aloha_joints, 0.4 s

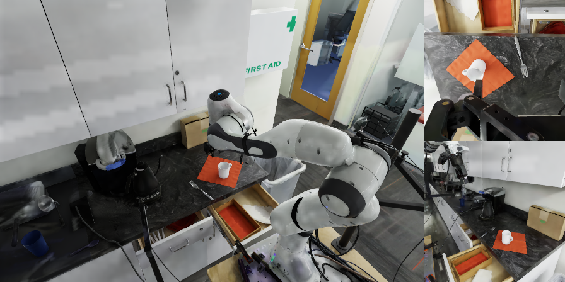R joints 2 -38 19 -139 -1 113 18, 389 123 647, 21 -16 -96, 0 99 -17, 88. Camera -352 551 1360, 71 -36 -61, -46 -89 0
[0.026, -0.655, 0.331, -2.422, -0.022, 1.970, 0.306, 1.00]

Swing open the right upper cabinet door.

[-0.022, -0.542, 0.298, -2.277, -0.068, 2.136, 0.254, 1.00]
